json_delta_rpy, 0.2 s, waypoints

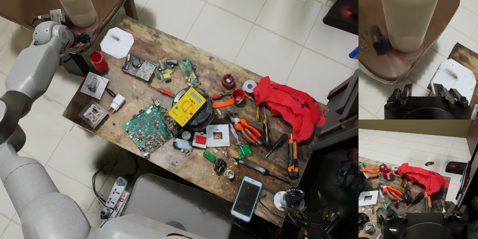R 295 -330 247, 78 20 -60, 25 -97 1, 88. L 617 572 82, 44 5 -89, 39 -91 14, 43. Camera 151 23 1260, 23 8 -97, 32 -95 0

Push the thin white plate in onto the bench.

{"left": {"position": {"x": 10.9, "y": -9.5, "z": -13.8}, "rotation": {"roll": -0.7, "pitch": 1.6, "yaw": 1.5}, "grip": 0.53}}
